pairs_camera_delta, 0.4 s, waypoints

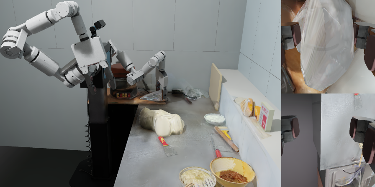R -202 -21 1372, 31 90 30, 95 -25 -20, 101. L 185 4 2276, 3 69 73, 38 66 -65, 102. Camera 871, 0 -94 -34

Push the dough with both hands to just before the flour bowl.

R: position x=+0 y=+0 z=+0 rotation rx=-0.1 ry=+0.0 rz=+0.0 | L: position x=-1 y=-13 z=-16 rotation rx=-0.2 ry=+0.1 rz=+0.1 grip=-2
